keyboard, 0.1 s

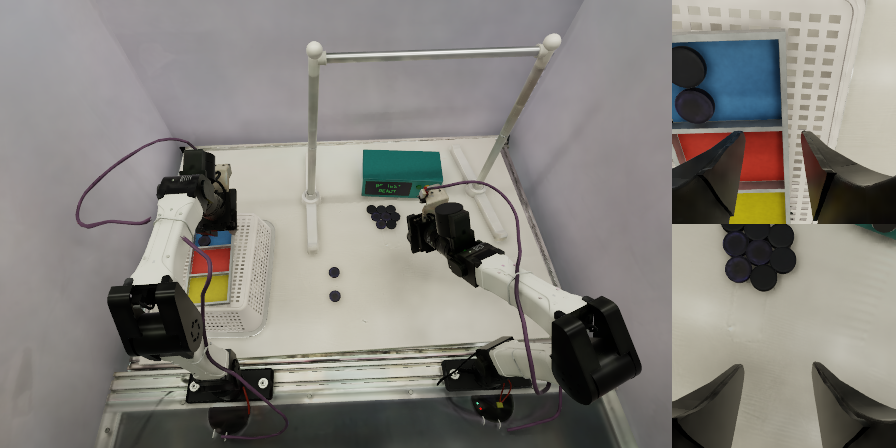R 208 812 461, -27 59 76, 94 0 33, 50. L -290 758 441, -5 93 36, 100 2 9, 39. Camera 926, -1 86 52, 100 1 0

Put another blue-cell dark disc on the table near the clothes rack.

L> a14 f2 w6 q1 x1
